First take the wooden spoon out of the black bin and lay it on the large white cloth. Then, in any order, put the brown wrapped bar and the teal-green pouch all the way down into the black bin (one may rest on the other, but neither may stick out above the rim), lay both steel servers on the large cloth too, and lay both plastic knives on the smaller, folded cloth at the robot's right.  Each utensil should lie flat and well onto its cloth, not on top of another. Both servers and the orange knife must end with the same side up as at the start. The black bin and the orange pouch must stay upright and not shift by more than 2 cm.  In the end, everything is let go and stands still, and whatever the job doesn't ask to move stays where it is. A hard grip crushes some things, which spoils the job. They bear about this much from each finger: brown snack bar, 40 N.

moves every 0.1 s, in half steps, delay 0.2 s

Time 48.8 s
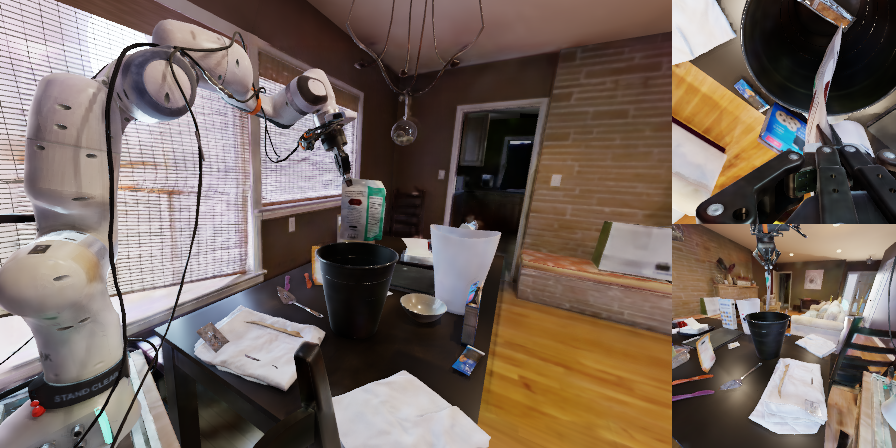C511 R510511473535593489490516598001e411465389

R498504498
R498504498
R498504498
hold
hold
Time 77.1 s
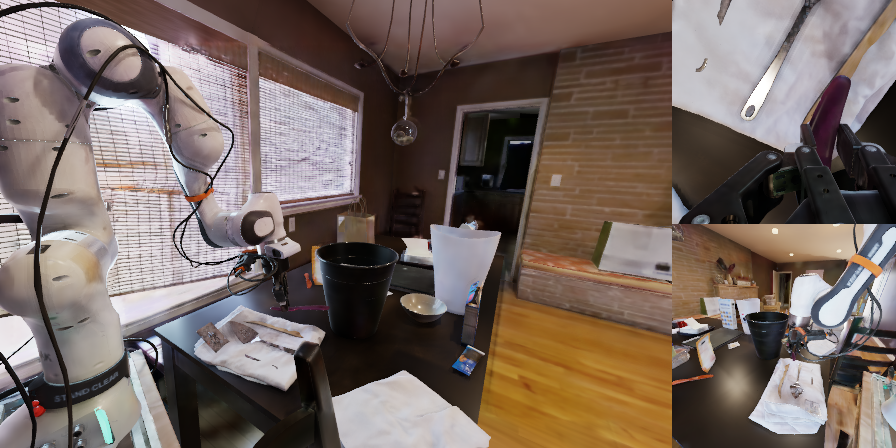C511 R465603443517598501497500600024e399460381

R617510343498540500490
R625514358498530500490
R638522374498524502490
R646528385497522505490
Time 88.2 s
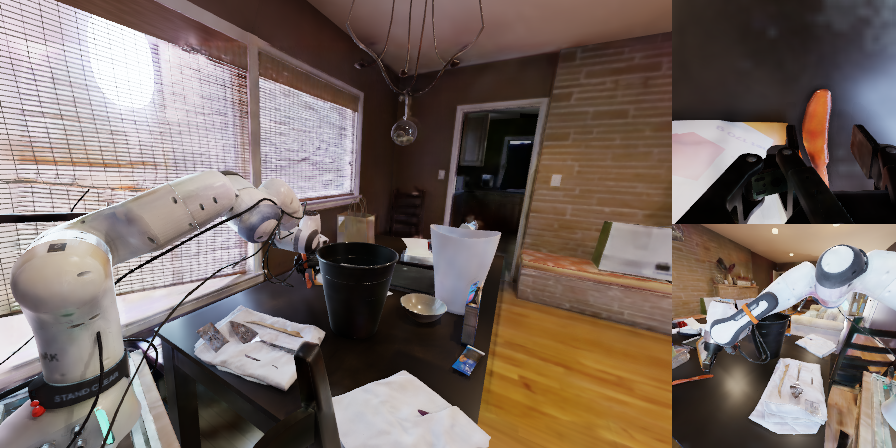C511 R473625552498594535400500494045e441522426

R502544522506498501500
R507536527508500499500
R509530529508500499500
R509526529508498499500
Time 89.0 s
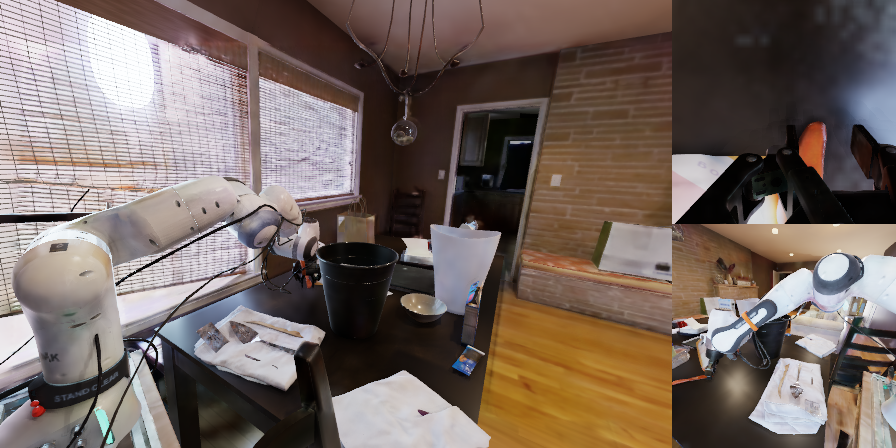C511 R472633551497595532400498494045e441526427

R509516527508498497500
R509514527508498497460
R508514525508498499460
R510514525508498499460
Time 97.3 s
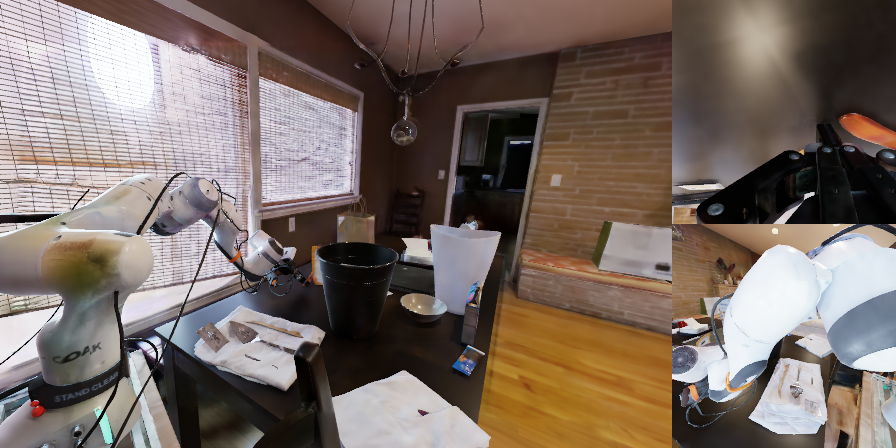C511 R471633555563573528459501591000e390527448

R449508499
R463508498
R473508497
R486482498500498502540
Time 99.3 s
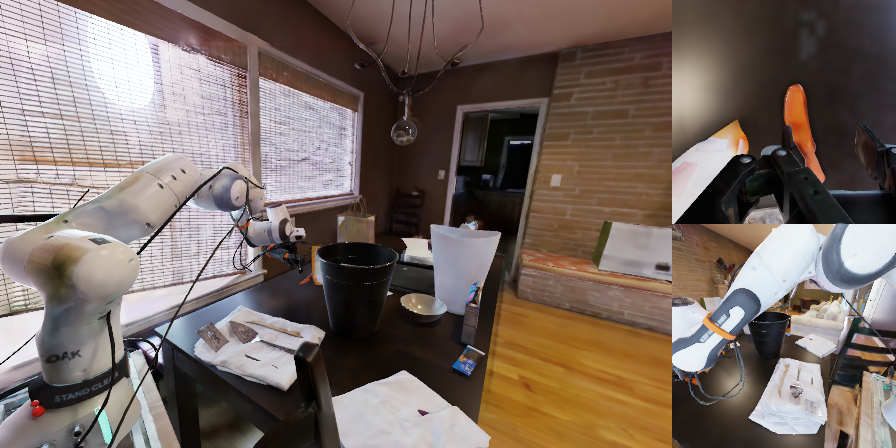C511 R458619562522593530421500561050e414514440

R513518502
R511508502
R507498503
R500494502
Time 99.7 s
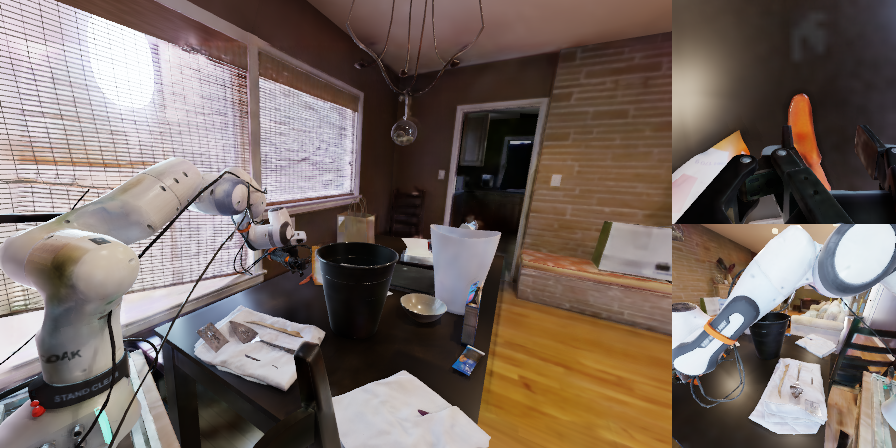C511 R459623562522593529421500561050e414516441

R498494500
R496496499
R495498497
R495498497
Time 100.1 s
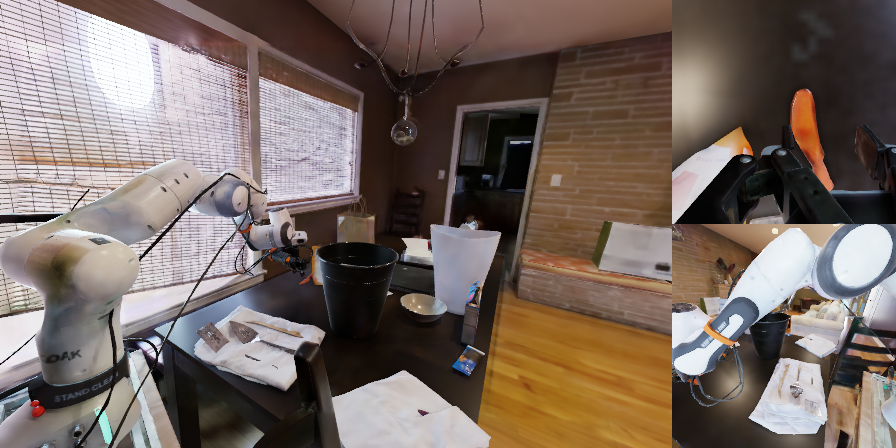C511 R460623563523593530421500562050e415517441

R497498496
R499498496
R499498496
R499498496
R499498496
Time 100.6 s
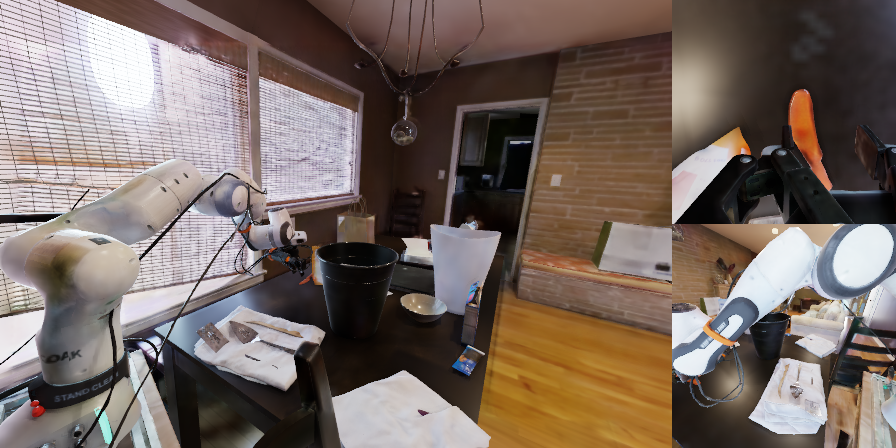C511 R460623563523593530421500562050e414517441

R499498496
R499498496
R497498496
R497498496
R497498496
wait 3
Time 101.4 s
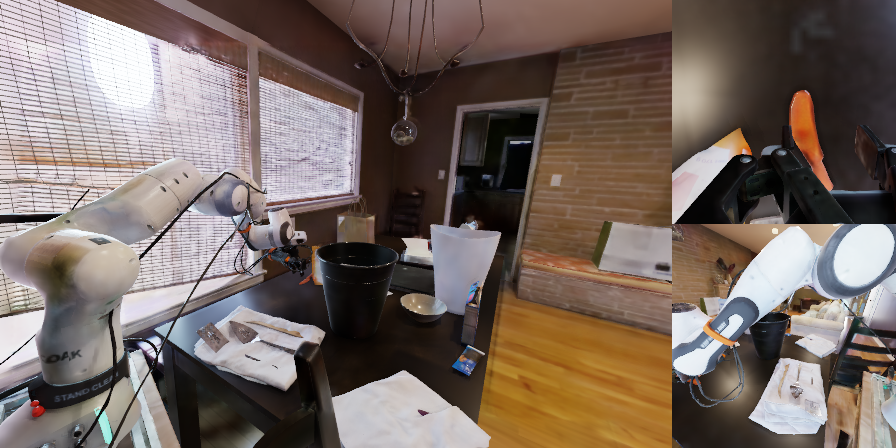C511 R460623563523593529422500562050e414517441

hold
hold
hold
R509506515505498495516
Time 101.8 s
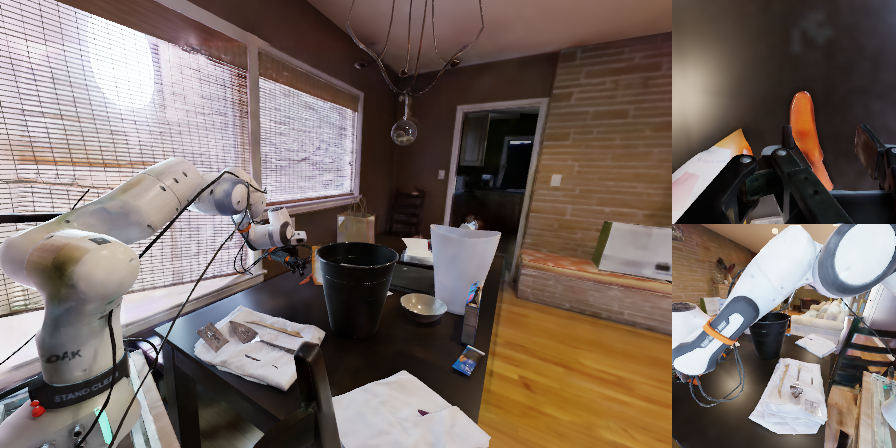C511 R459623562523593529422500562050e414516441

R515514526512498490516
R521520537516498485514
R522530543517498483505
R523536549519498482500
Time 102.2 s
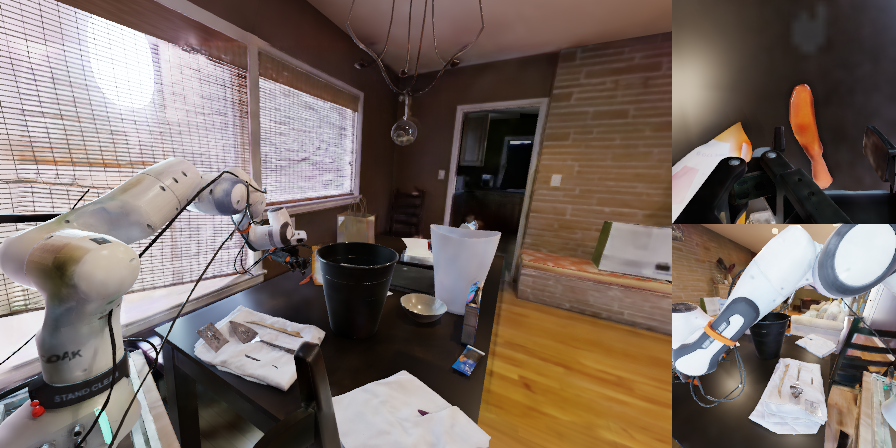C511 R460622564525591532421499562064e414517441

R524538555521498482500
R525540550516498485500
R524544543510498490500
R518544535505498493500
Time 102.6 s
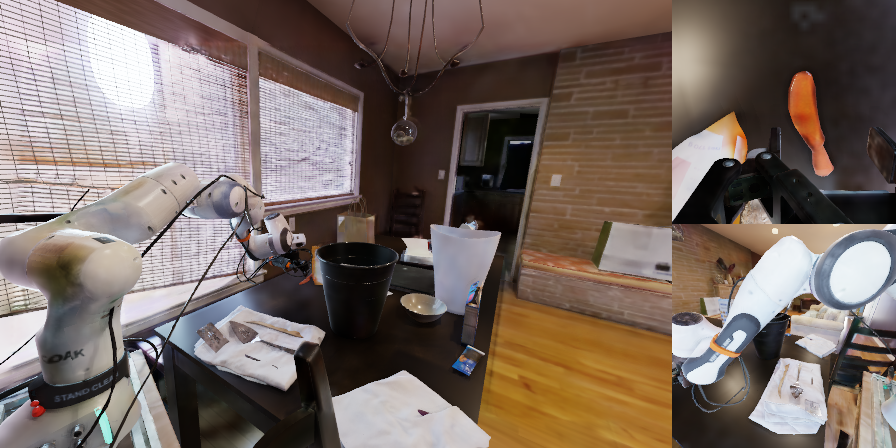C511 R463626568532586541422499562066e412522443

R516540532505496495500
R513534528503498495500
R512530524
R512526520
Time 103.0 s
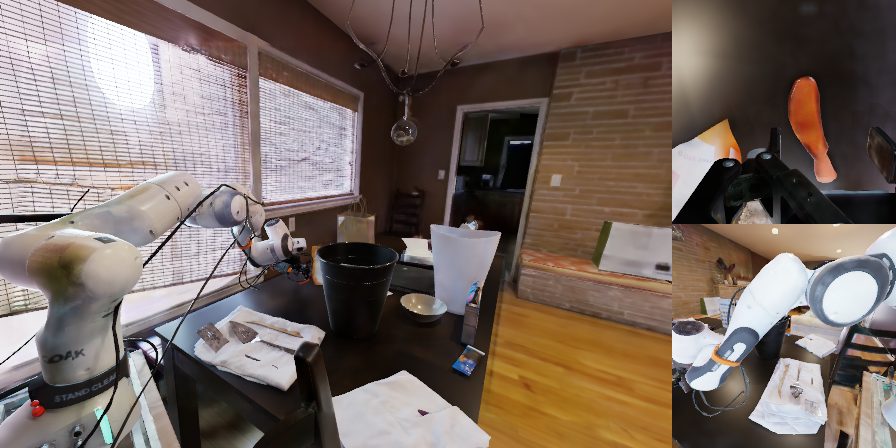C511 R464630570533585542421500562066e412527444

R511524518
R511522516
R509520515
R509518515
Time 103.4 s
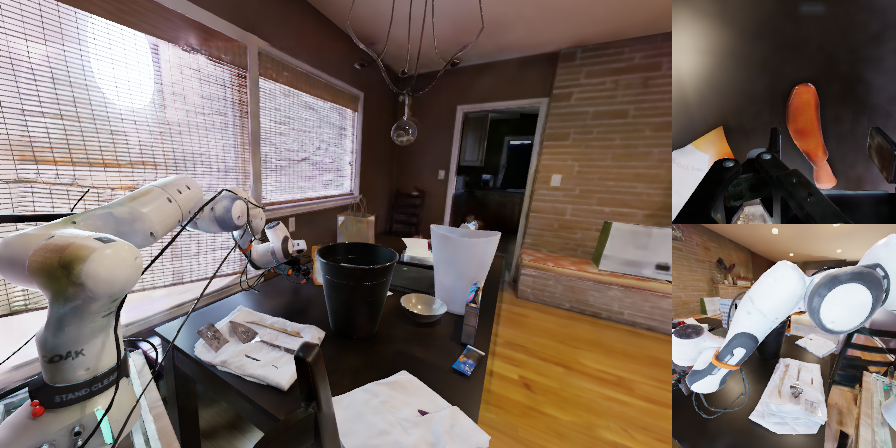C511 R465632571533585542421500562066e412530445

R508516513
R508516513502498498460
R508514513502498498460
R508514513502498498460
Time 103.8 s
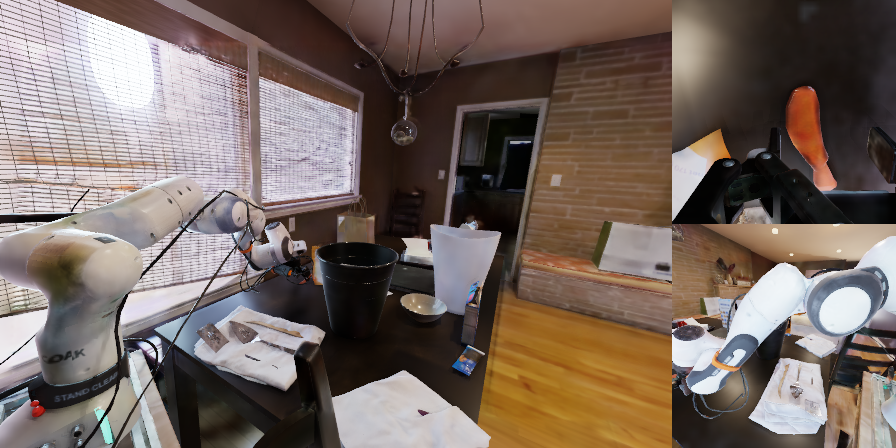C511 R465633571533585542421500562065e412531445

R508510513502498498460
R506510509502500498460
R503512506500500500465
R500514500500500500474
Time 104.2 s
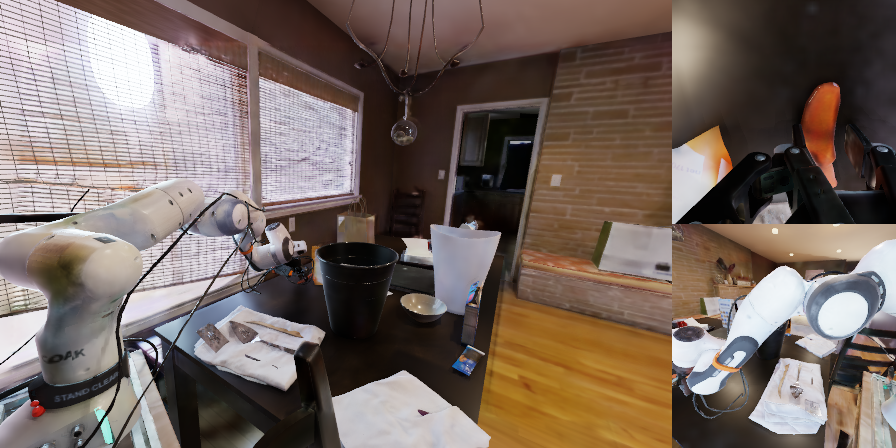C511 R466633572534584543421500561031e412533445

R498514498498500502474
R497514496498500502474
R495514497
R495514495
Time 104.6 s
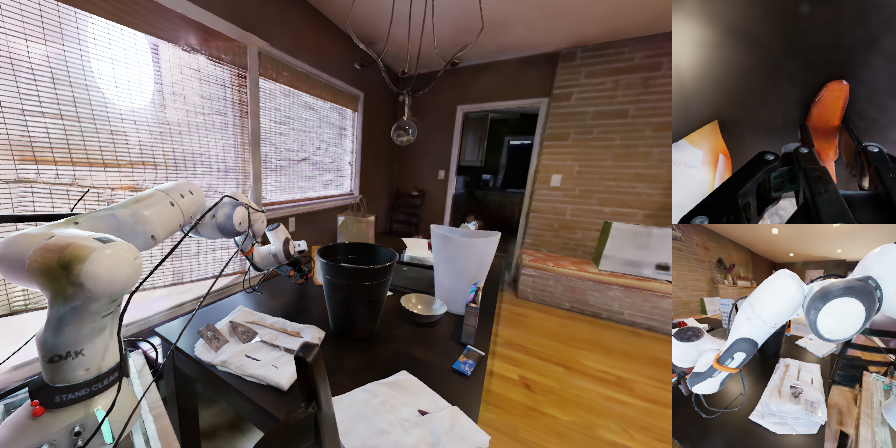C511 R466633573534583544421501561026e413534445

R495514495
R495514495
R495514495
R495514493
R495514493
R495514493
R495514493
R495514493
R495514493
R495514493
R485500484
R475488476
R455452453
R435416432
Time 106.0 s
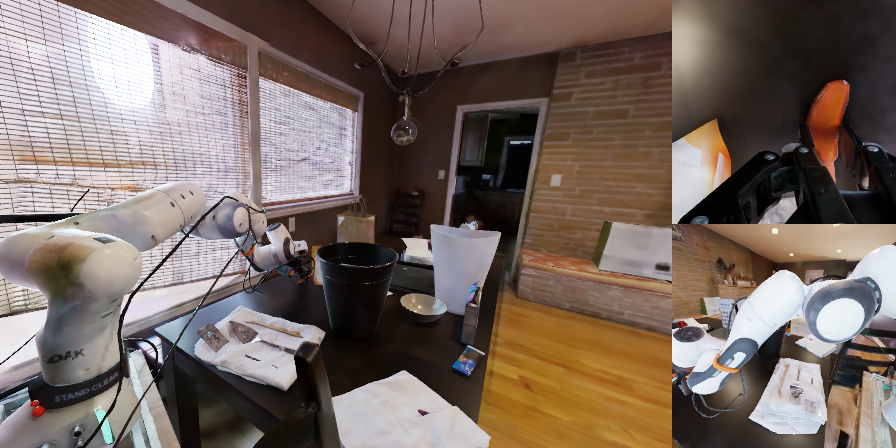C511 R466633573534583544421501561026e413534445

R417388389495502505490
R411362353493504505490
R411356317491506506490
R413368282487506508490
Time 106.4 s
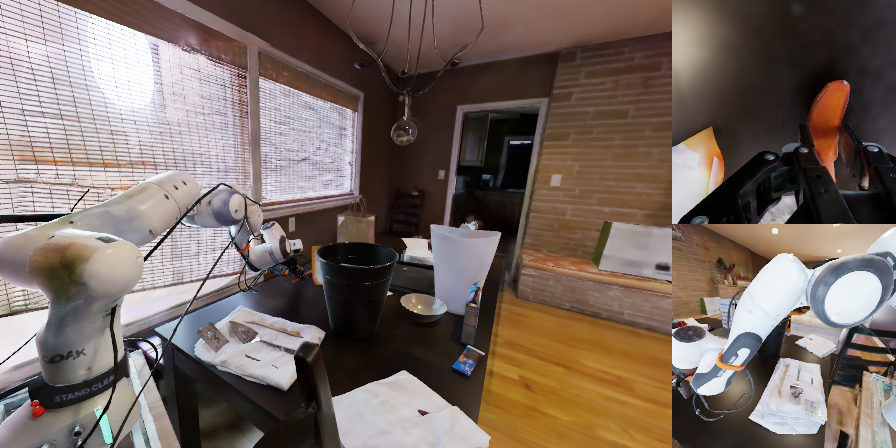C511 R459629569533583545420500560026e409523444

R411404246484522513490
R410436221482538515490
R409454215485552519490
R410448232489560518490
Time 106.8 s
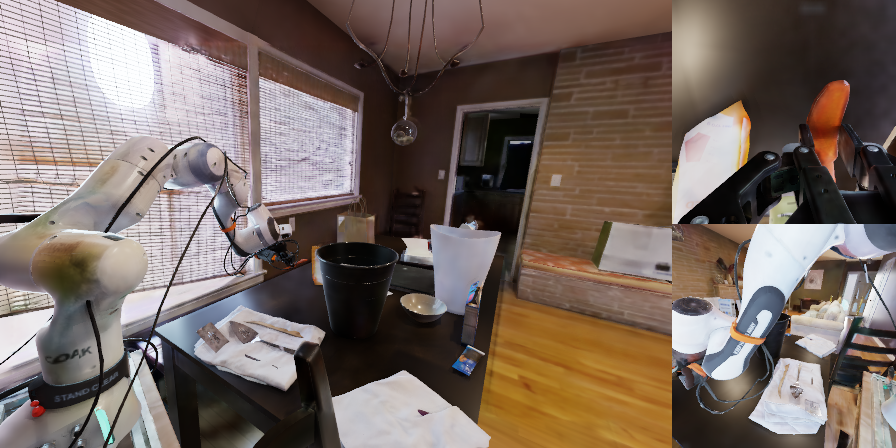C511 R451610552535584541423501564026e400497435

R423438248493570519490
R438436253493576519490
R461442257497574519490
R480450258499568518490
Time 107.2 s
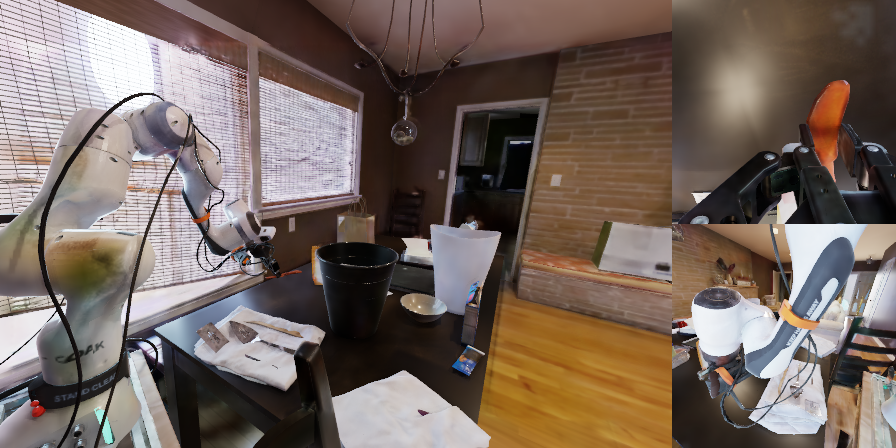C511 R442608519541588524445503583026e387479422

R501460262503560520490
R512470266503554520490
R521476275506548521490
R523482285508544521490
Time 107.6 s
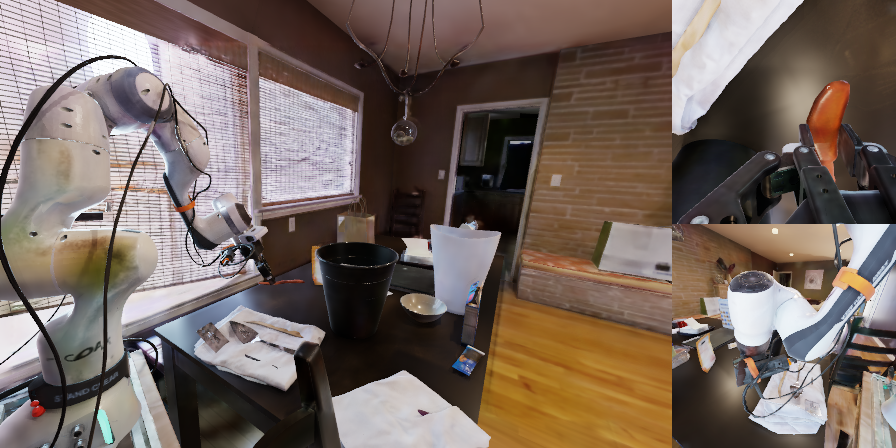C511 R445602489546589508476504597026e387467405

R527486296508542521490
R530490304510542521490
R536494313510542521490
R540498322512542520490
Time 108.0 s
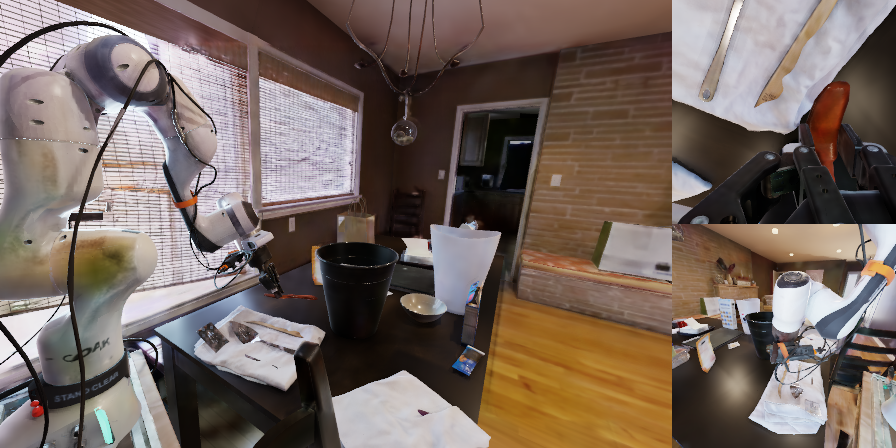C511 R458601459545589497499504600026e396461387

R545502332511540518490
R551506341511540516490
R559512350510536508490
R566518358507530503490
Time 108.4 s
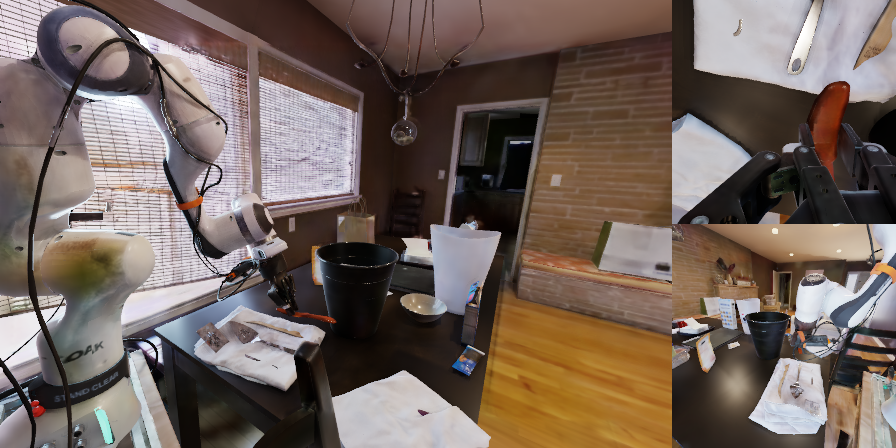C511 R472600432540591488522503597026e403460371

R574524369506526499490
R587530381506526497490
R600536387503524495490
R612540389499522492490
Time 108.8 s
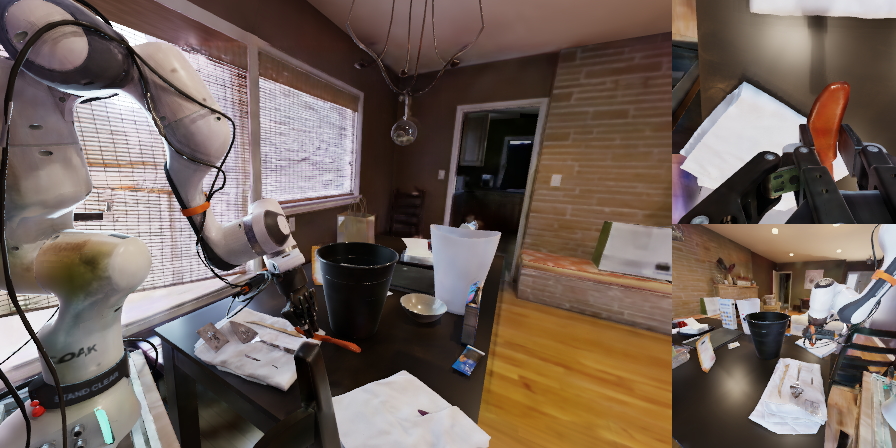C511 R488601408538590481540502592026e405460367

R621552389494518491490
R627564388491516485490e592588697
R615590403489510484490
R599608418489506484490
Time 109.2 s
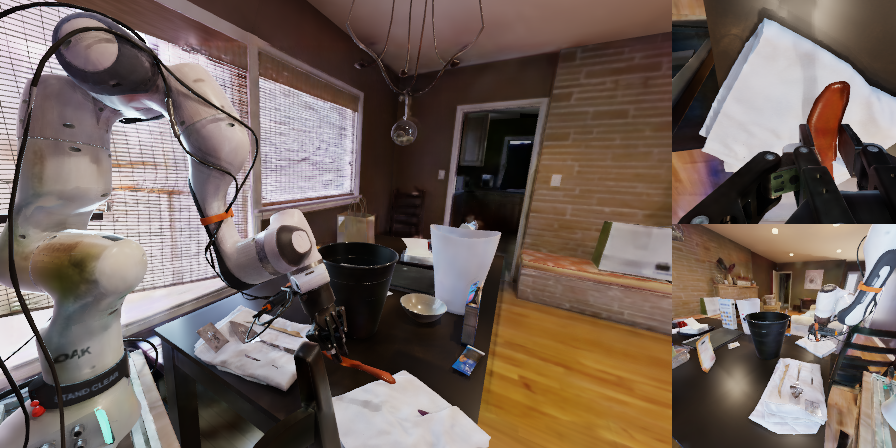C511 R506604390540588476551500586026e410464386

R566610450494504489490
R541604477497502494490
R522582498
R514556508506502497490
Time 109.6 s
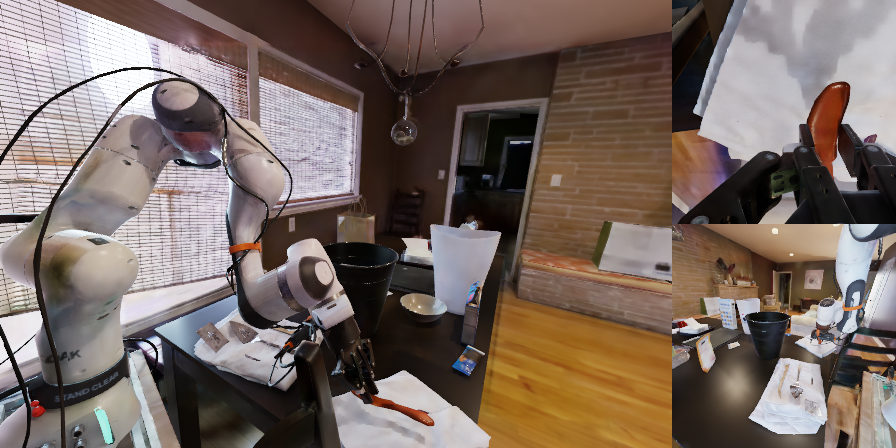C511 R520617376545584469553502585026e424481410

R508524511508502497490
R506504509510504496490
R502492510511504496490
R500486512511504496490
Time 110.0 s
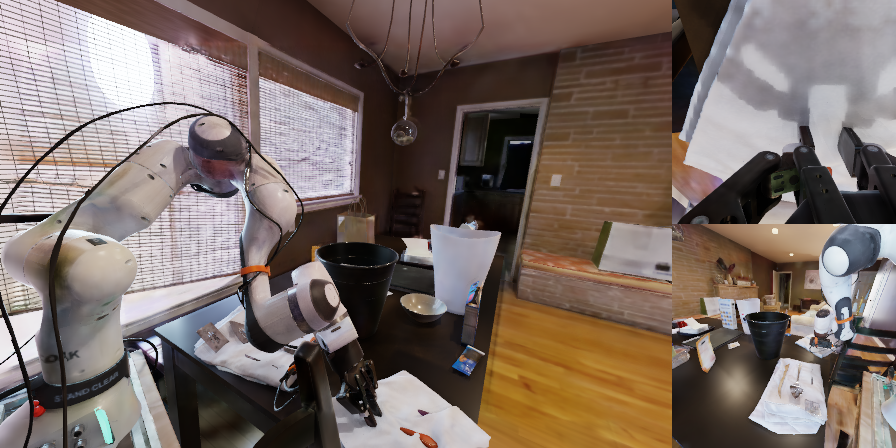C511 R522628375545583467552506585026e430495421

R498486511511504496490
R498486511511504496490
R495488507510504498490
R490490502506504499490e496480487
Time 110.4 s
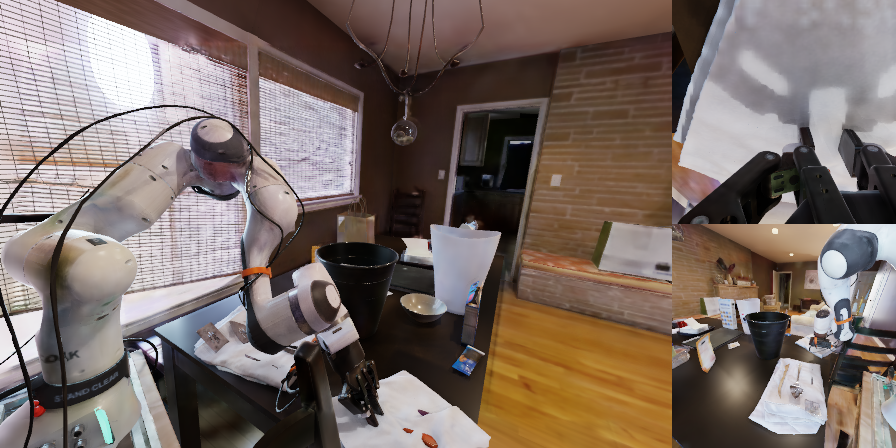C511 R523628376546583468553504585026e430496421

R490492500
R488494502
R487496508
R492496510
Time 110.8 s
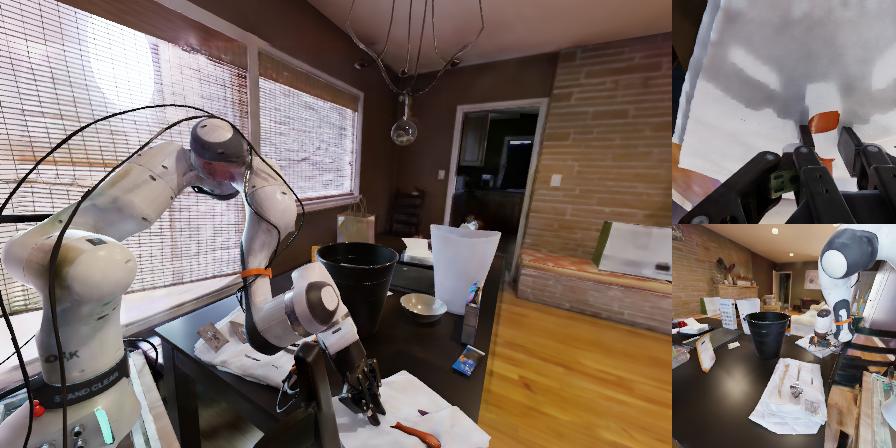C511 R523627376547583469555500584026e430496421

R495496507
hold
hold
R501502496
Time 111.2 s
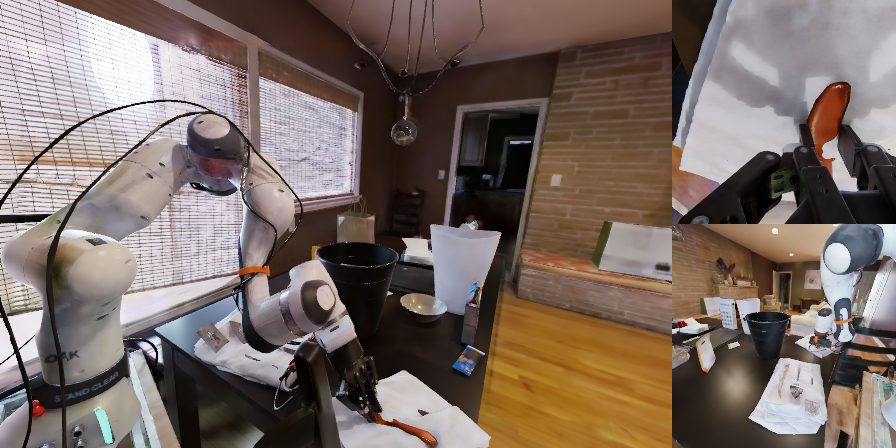C511 R522626377546584471554499584026e429494420

R503502495
R504502497
R504500497
R504500499
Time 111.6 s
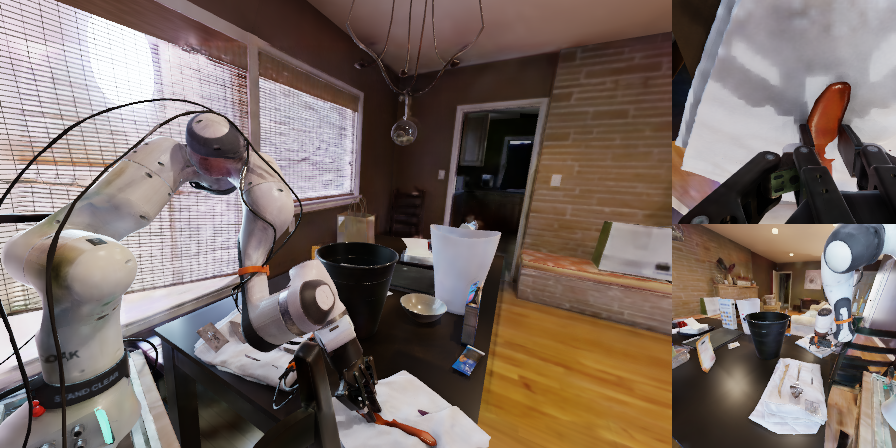C511 R521627377546584470554500584026e429493419

R504500499
R504500499
R504500499
R504500499
R504500499
R504500499500500500523
R504500499500500500523
R502500498500500500523
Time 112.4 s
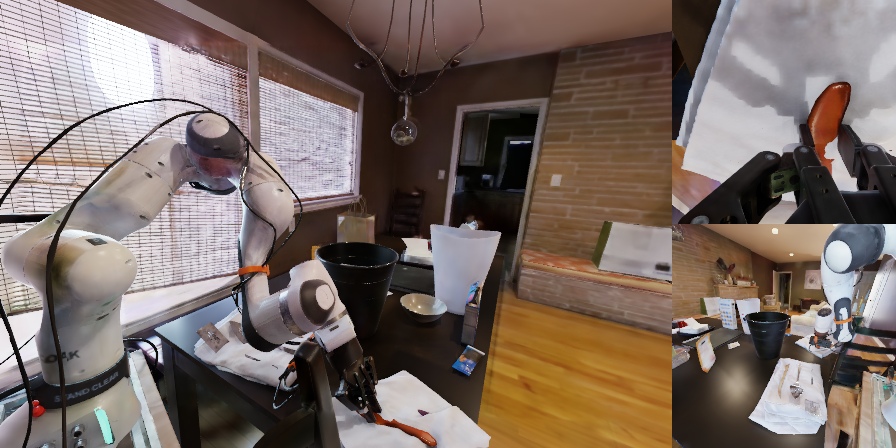C511 R521626377546584470554500584026e429493420

R502500498500500500516
R498462500500500500540
R496422503500500500540
R483368517502498500538
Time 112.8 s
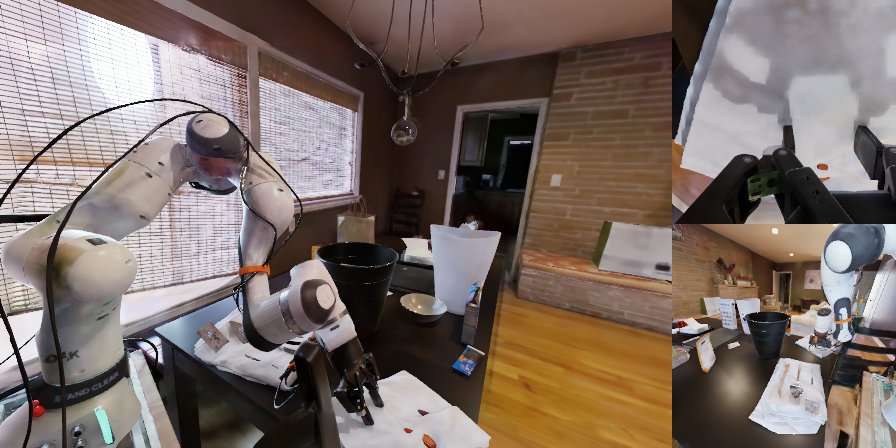C511 R522626377546583470554501584050e428492419

R463328535504498501529
R441324545507498505520
R424344552510498508511
R425406546514496512500e403384320
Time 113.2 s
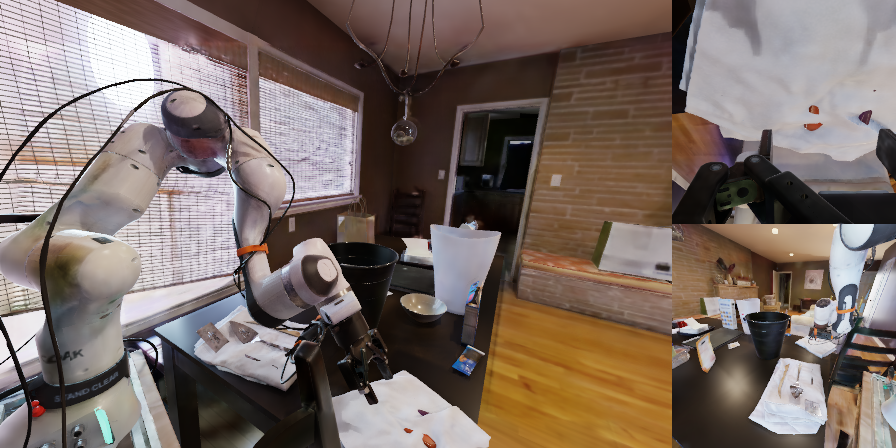C511 R525608377549580465555502583082e420481412

R432450538515496514500e440424342
R444478528513496514500
R463488519508496509500
R477498518507494507500
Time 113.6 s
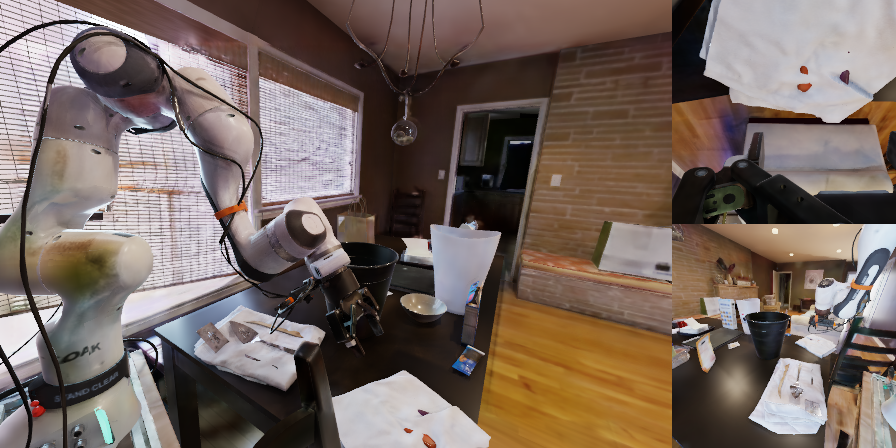C511 R519590382548581466556501583089e405464392

R486506515505494505500
R494504509505496503500
R497502507
R499500506
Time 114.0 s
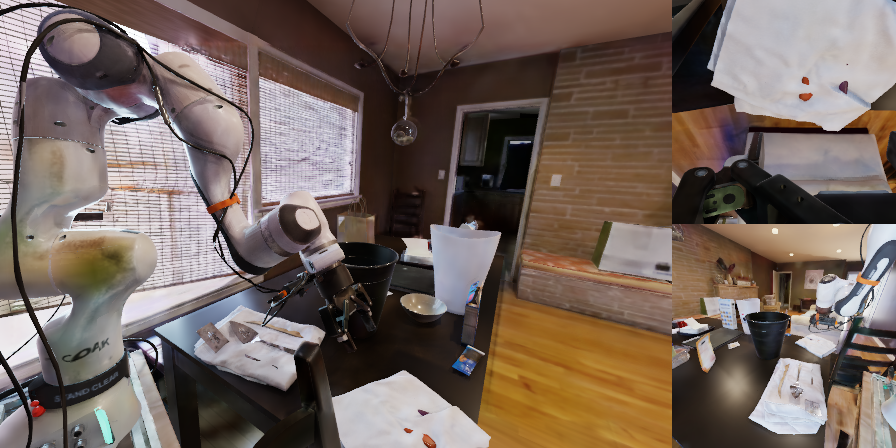C511 R515589383546583468555501583089e402461385

R501500506
R501500506
R503500504
hold
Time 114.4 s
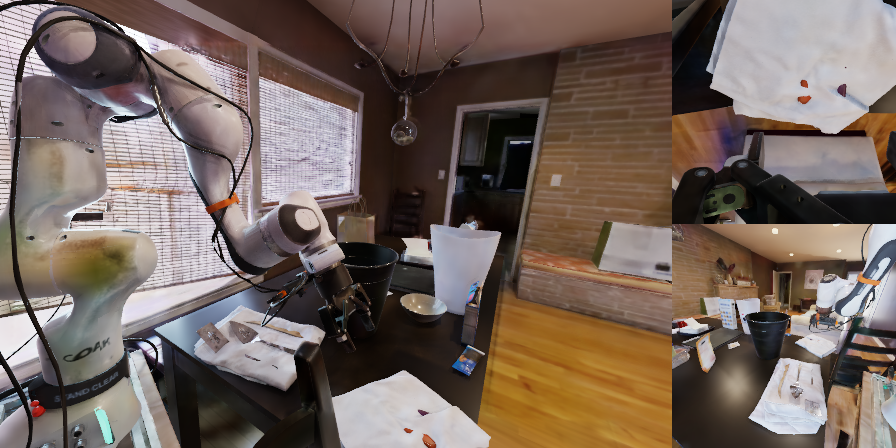C511 R515589384546584470554501584089e402461383

R502496502
R504496499
R504496499
R504496499
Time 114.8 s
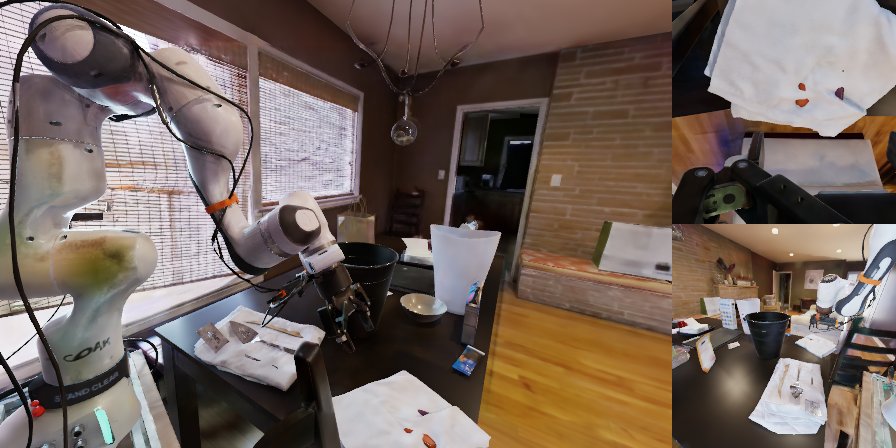C511 R515589384545584471554500584089e403461382

R504496499
R504496499
hold
hold
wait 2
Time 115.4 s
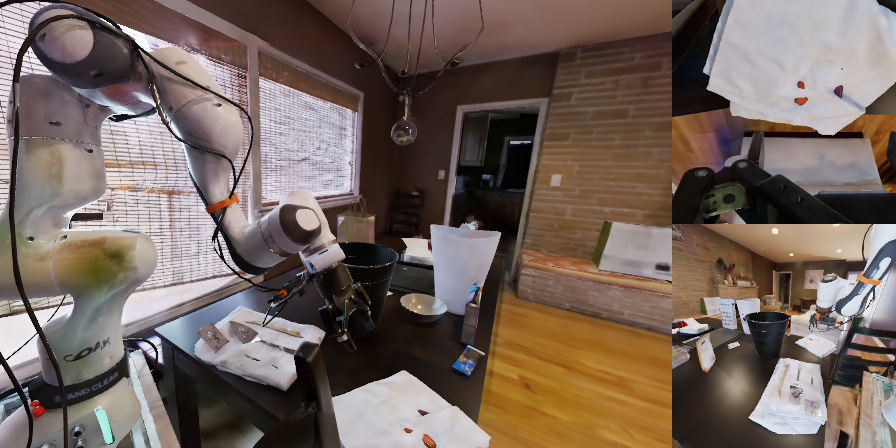C511 R515589384546584471554500584089e403461382

hold
hold
hold
hold
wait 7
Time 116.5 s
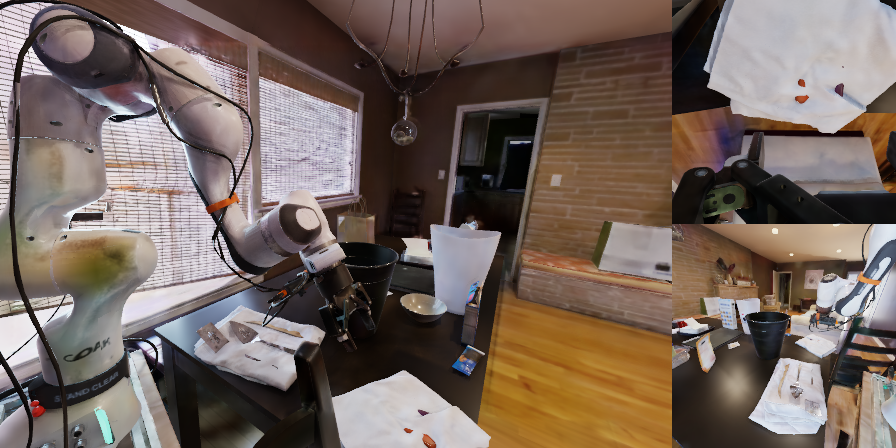C511 R515589384546584470554500584089e403461382

done
